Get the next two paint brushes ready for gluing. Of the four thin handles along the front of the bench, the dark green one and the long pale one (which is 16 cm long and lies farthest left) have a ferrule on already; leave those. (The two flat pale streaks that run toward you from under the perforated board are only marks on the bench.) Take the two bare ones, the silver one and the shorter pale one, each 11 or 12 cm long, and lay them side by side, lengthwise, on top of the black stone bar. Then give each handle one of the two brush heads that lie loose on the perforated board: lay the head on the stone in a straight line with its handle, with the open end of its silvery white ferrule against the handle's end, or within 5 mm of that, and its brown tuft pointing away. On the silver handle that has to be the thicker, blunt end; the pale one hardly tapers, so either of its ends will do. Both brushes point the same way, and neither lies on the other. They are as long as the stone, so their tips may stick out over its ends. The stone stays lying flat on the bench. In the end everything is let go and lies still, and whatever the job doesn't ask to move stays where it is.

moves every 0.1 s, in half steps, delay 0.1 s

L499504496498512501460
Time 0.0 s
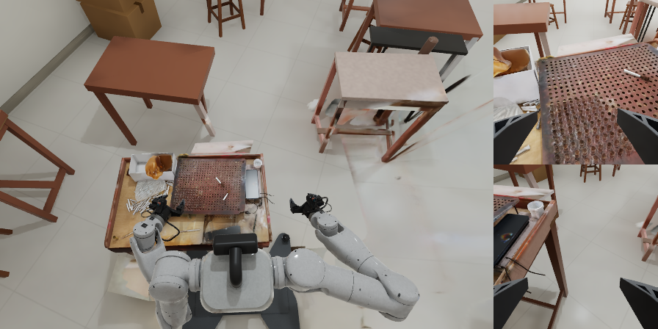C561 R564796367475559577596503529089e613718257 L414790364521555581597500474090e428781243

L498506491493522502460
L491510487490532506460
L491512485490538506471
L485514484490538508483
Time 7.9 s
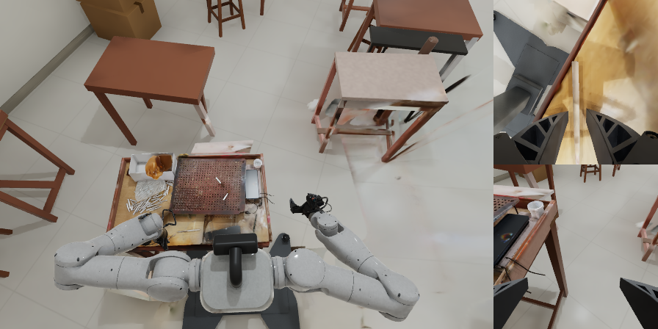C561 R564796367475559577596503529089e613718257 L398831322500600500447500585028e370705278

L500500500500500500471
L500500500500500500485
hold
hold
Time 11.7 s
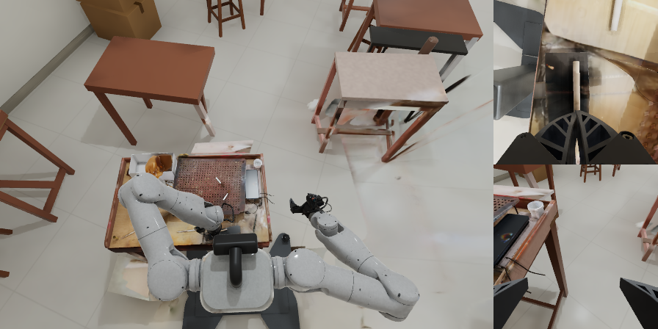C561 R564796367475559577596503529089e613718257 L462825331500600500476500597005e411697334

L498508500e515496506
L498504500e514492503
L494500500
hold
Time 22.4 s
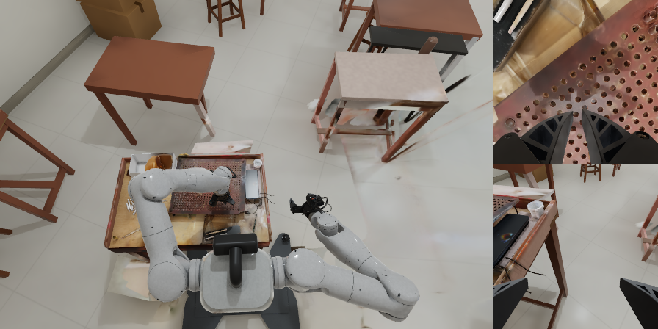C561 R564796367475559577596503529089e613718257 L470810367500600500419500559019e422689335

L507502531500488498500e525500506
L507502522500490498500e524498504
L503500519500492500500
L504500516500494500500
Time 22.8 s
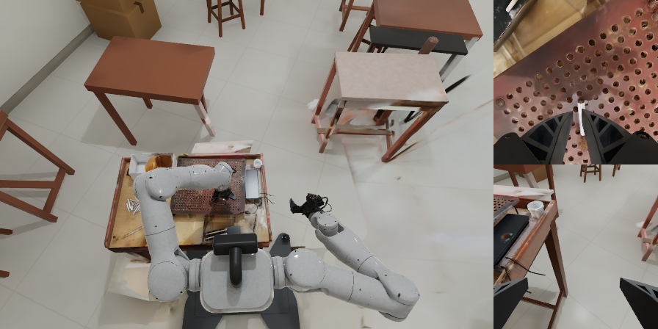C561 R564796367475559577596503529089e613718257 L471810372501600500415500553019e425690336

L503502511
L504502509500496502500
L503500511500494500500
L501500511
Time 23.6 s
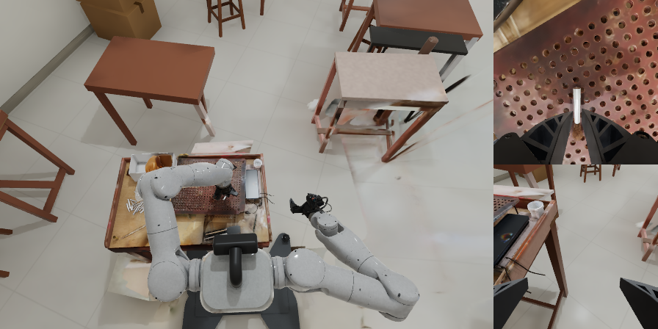C561 R564796367475559577596503529089e613718257 L472811375500600500413500548019e428690337

hold
hold
L502506500500498500509
L501514502500498500509
L500518502500500500505
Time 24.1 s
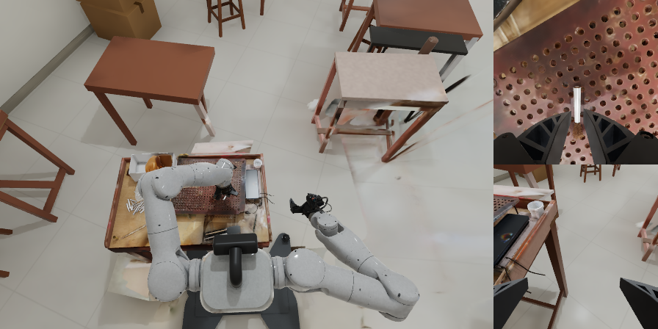C561 R564796367475559577596503529089e613718257 L473812376500600500412500548027e429691337

L498514501
L500512500
L500512500
L500512500e514502503
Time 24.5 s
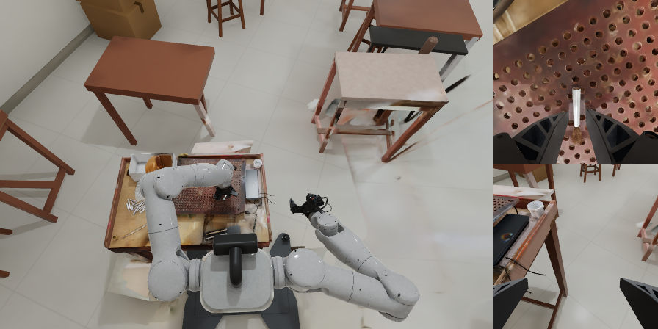C561 R564796367475559577596503529089e613718257 L473814376500600500412500548027e429692338

L498512500e516500502
L498508501
hold
hold
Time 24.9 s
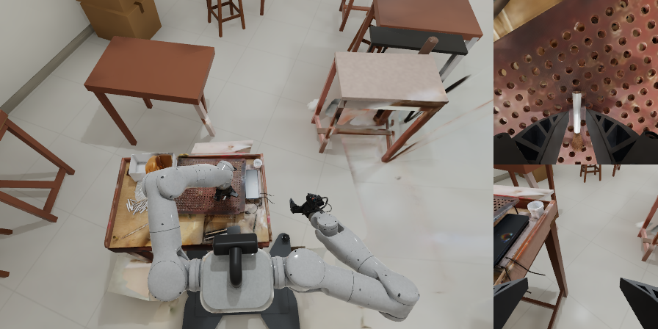C561 R564796367475559577596503529089e613718257 L472816376500600500412500548027e431692338

hold
hold
L500500500500498500472
L500500500500498500472
L498500501500500500486
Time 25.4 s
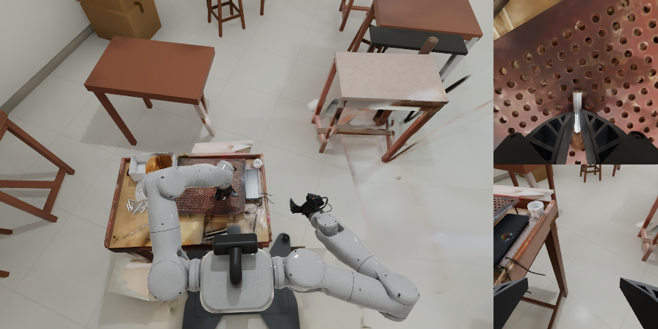C561 R564796367475559577596503529089e613718257 L472816376500600500412500547005e431692338

L500500502500500500495
L500500500500500500495
L500500498500500500495
L499492496
L501484494
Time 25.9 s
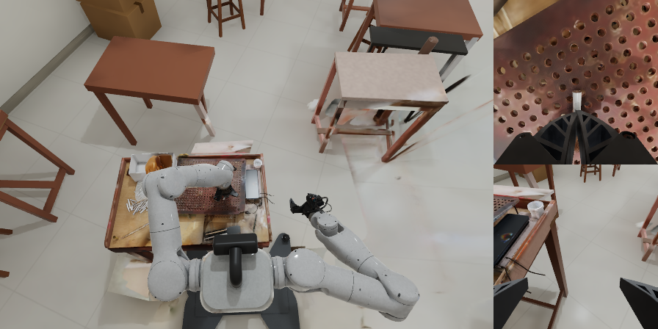C561 R564796367475559577596503529089e613718257 L472815375500600500412500548005e431691338

L505474479500512500495
L511468464500524500495
L516472444500532500495
L518478436500536500495
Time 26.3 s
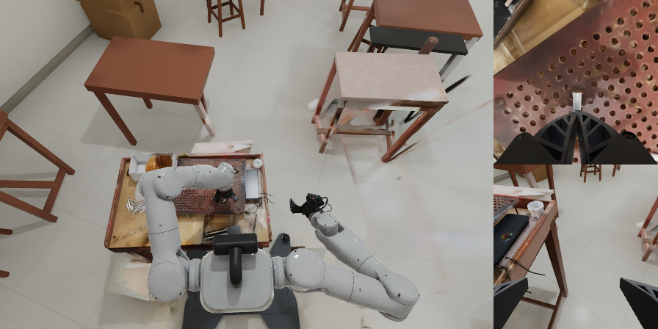C561 R564796367475559577596503529089e613718257 L474811369499600500420499560005e430687336

L514486452499524498495
L514494454500524498495
L515500442500532500495
L515500448498524500495
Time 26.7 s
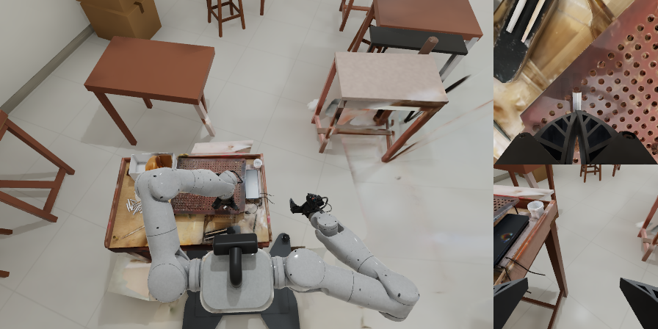C561 R564796367475559577596503529089e613718257 L476810357500600500434500575005e429684334

L514504452500524498495
L517512442502532499495
L515510450498524500495
L513518456498524500495
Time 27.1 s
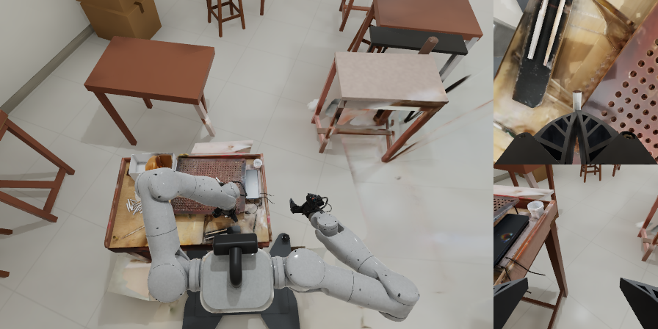C561 R564796367475559577596503529089e613718257 L479811348500600500448500585005e430684335

L513524458500526500495
L511526449498526501495
L507514473498514500495
L506516483500512500495
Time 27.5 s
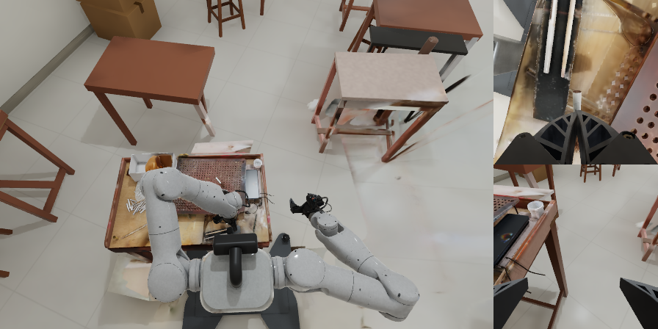C561 R564796367475559577596503529089e613718257 L480816341500600500461500592005e432686336

L506520485500514500495
L504522483498514500495
L502518484498510500495
L501514488500508500495
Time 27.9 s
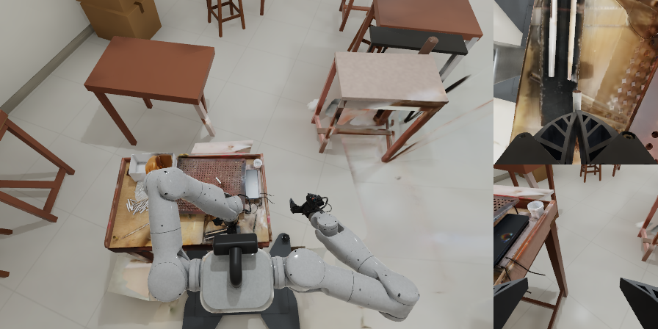C561 R564796367475559577596503529089e613718257 L481819338500600500470500595005e434688337

L502512490500506500495
L502512492500506500495
L501510494
L501510494500506500495
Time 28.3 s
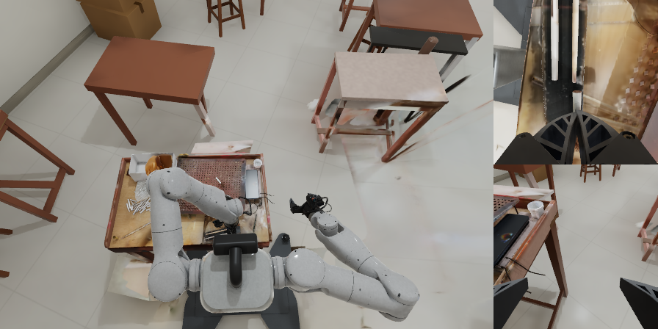C561 R564796367475559577596503529089e613718257 L481821337500600500474500596005e435690338

L501510494500506500495
L501506494
hold
hold
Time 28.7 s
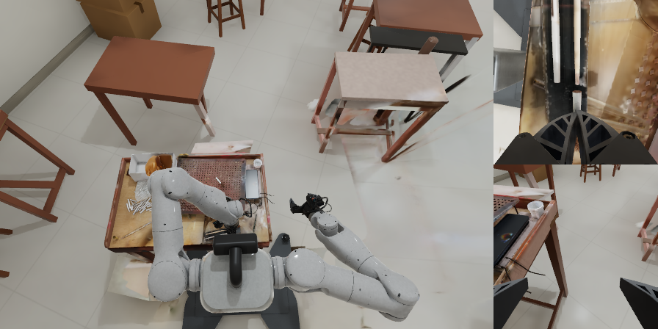C561 R564796367475559577596503529089e613718257 L482822336500600500475500597005e436691338

hold
L502506500
L502510500
L500508502
L500508502
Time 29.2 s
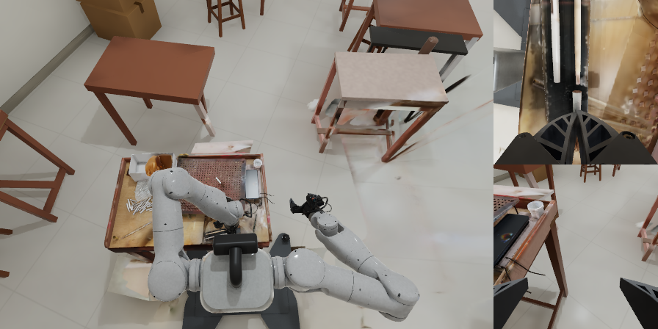C561 R564796367475559577596503529089e613718257 L482824336500600500476500597005e436692339

L500510502
L500512500
L498508500
L494504499e511494499
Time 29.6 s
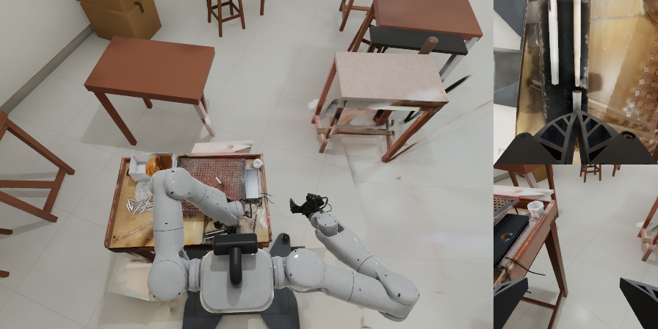C561 R564796367475559577596503529089e613718257 L482825336500600500475500597005e437693339

L496500499e509492498
L496500501
hold
hold
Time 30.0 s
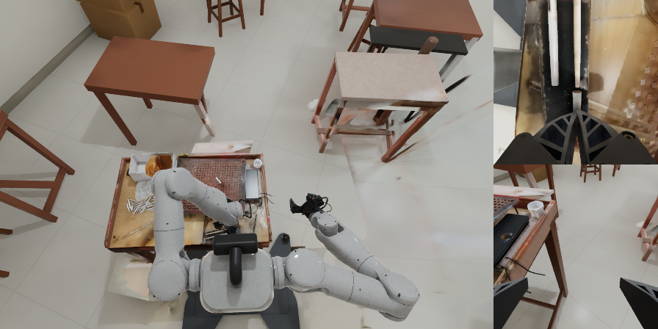C561 R564796367475559577596503529089e613718257 L481825336500600500476500597005e438692339

hold
L496500499
L494500499
L494500499
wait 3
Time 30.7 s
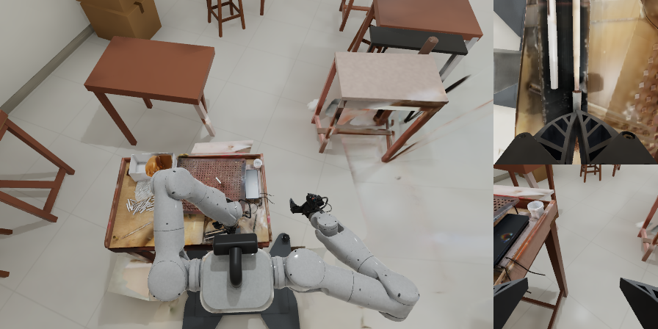C561 R564796367475559577596503529089e613718257 L481826336500600500476500597008e437692339

L500500500500502500523
L500500500500502500523
L502500500500500500517
hold
hold
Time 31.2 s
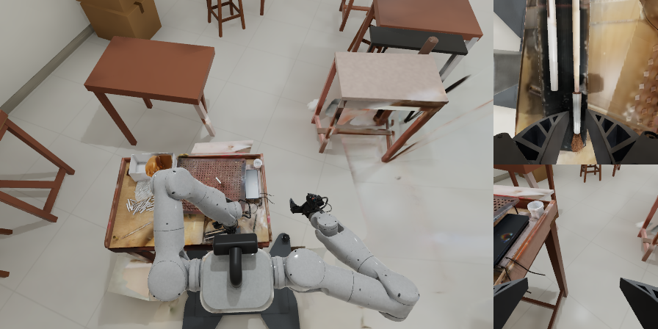C561 R564796367475559577596503529089e613718257 L480826336500600500476500597027e437692339

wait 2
L502490500
L500480500
L498464510500512500500
L495452521500522500500
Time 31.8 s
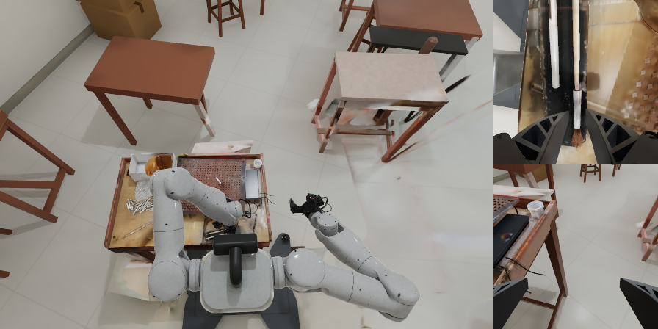C561 R564796367475559577596503529089e613718257 L480822336500600499480501598027e436689337

L488444549502532499500
L482440565500536498500
L477452577502532500500
L476466579504530501500
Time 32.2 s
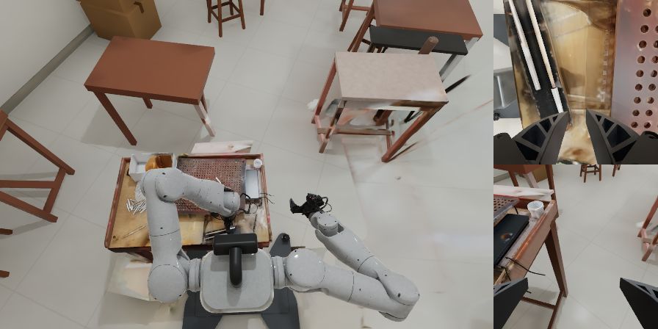C561 R564796367475559577596503529089e613718257 L478812346500600499505501600027e434681334

L479478559502524500500
L479486561502524500500
L479490567502528500500
L479492561502522500500
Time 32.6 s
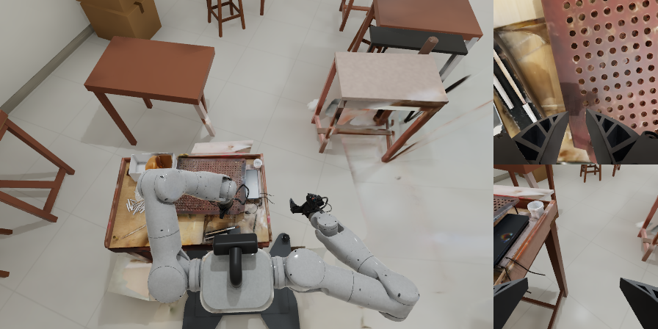C561 R564796367475559577596503529089e613718257 L474808359501600500525500597027e434679332

L479494559502522500500
L478498565500528502500
L479500559500524502500
L479504559500524500500
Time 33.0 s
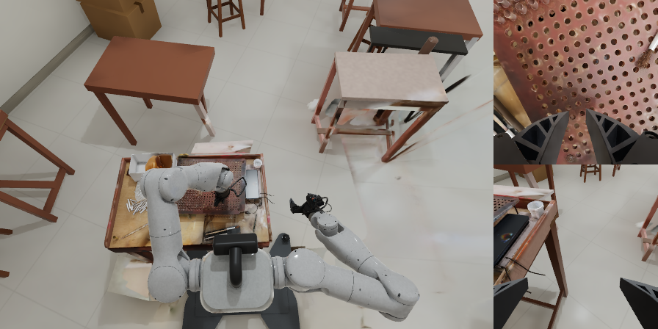C561 R564796367475559577596503529089e613718257 L470807372501600500545500589027e436681333

L476508562500528500500
L478508556501522502500
L480510555500524502500
L480510555500526500500
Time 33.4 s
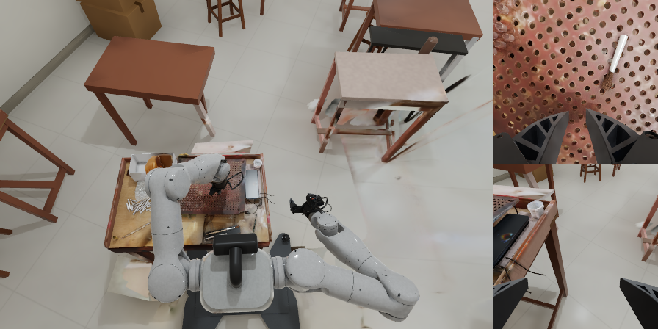C561 R564796367475559577596503529089e613718257 L467808383501600500559500580027e437685336

L478512554500522502500
L487510528500512502500
L490508524500510500500
L490508524500512500500
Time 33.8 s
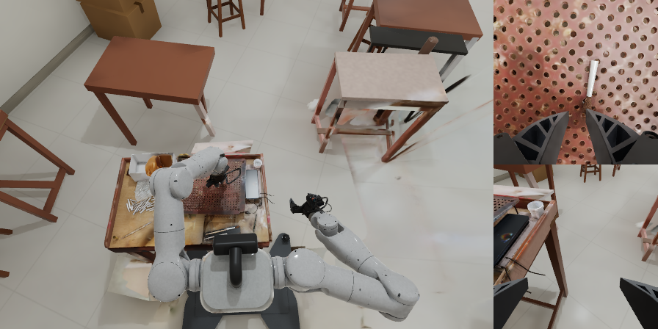C561 R564796367475559577596503529089e613718257 L464810390501600500569500573027e438690338

L487508528500512502500
L491508518500510502500
L492506516500506500500
L495504513500506500500
